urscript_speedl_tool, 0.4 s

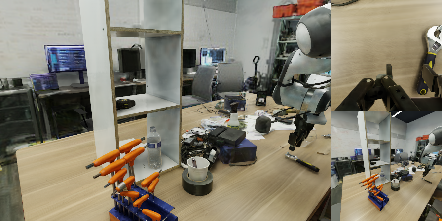R 597 430 842, -2 98 20, 85 -9 52, 50. Camera 543, 0 29 96, 100 0 0

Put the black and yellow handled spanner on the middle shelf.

speedl(in_tool([-0.032, 0.065, 0.043, -0.15, -0.13, 0.27]), a=5)
rq_move(112)
